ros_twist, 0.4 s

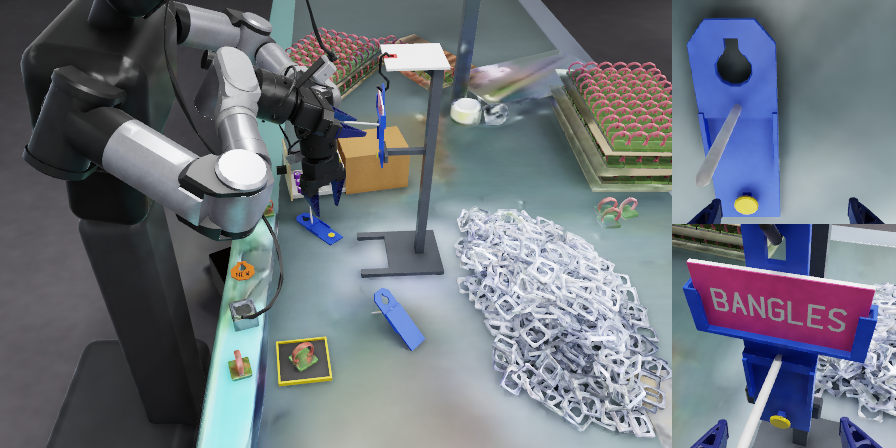R 445 7 369, 87 28 -40, 30 -95 0, 55. L 380 146 60, 6 -7 -100, 73 68 -1, 62. Camera 384 -1032 962, 1 78 -63, 100 -2 -1

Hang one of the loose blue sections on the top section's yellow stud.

right_twist: {linear: {x: -0.018, y: -0.005, z: 0.009}, angular: {x: 0.00, y: 0.00, z: 0.00}}
right_gripper: {position: 0.054}
left_twist: {linear: {x: -0.022, y: -0.022, z: -0.006}, angular: {x: 0.00, y: 0.00, z: 0.00}}
left_gripper: {position: 0.061}
